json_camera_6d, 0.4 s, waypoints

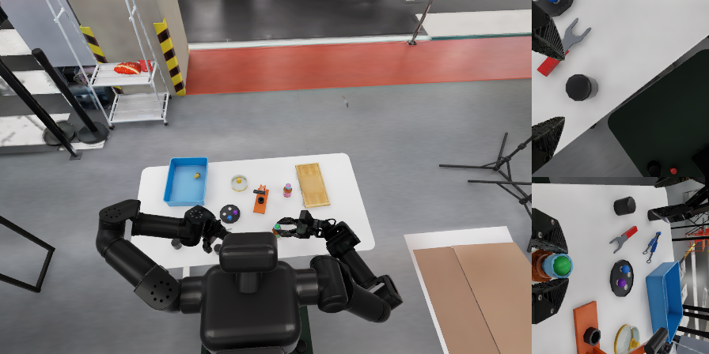R 56 236 1405, -83 5 55, 29 -81 51, 30. L -225 303 1350, 0 55 84, -54 70 -46, 67. Camera 1405, 1 -54 -84
{"right": {"position": [0.056, 0.236, 1.405], "rotation": [-0.473, -0.584, -0.660, 0.289, -0.811, 0.509], "gripper": 0.030}, "left": {"position": [-0.225, 0.303, 1.350], "rotation": [0.841, 0.456, -0.292, -0.541, 0.703, -0.461], "gripper": 0.067}}

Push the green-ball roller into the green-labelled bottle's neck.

{"right": {"position": [0.058, 0.241, 1.410], "rotation": [-0.479, -0.589, -0.650, 0.292, -0.806, 0.515], "gripper": 0.000}, "left": {"position": [-0.225, 0.303, 1.350], "rotation": [0.841, 0.456, -0.292, -0.541, 0.703, -0.461], "gripper": 0.068}}
